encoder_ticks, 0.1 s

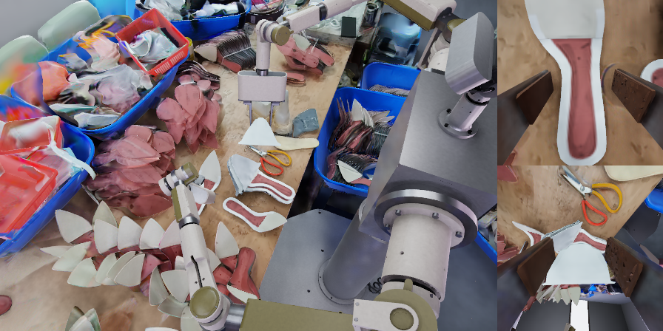R joints -1 52 -96 -74 -78 -55, 461 -195 215, -12 32 -94, -93 -38 0, 57. L joints 21 81 -56 -99 55 53, 578 38 24, 0 -50 -87, -100 1 0, 70. Camera 175 547 1073, 24 -53 -81, -91 -41 0
2042,2645,955,1201,1160,1417,57,2286,2965,1412,926,2675,2645,70

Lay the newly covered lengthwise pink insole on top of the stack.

2042,2645,955,1201,1160,1417,32,2288,2967,1413,930,2673,2644,69
